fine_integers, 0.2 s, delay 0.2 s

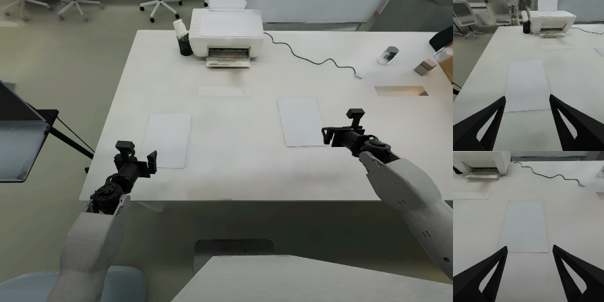R 559 -375 174, 80 3 -60, 3 -100 -2, 79. L 459 350 181, 88 -8 -47, -9 -100 0, 79. Base. Head 0 63. Camera 164 60 787, 45 -1 -89, -1 -100 1
55925,-37521,17380,-27864,-304,-13885,7902,45856,34976,18122,26531,-1111,15895,7900,0,0,0,6,11029

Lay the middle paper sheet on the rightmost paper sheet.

52095,-41400,18149,-27292,-557,-14753,8049,45856,34977,18119,26541,-1113,15895,8002,0,0,-2,0,11029
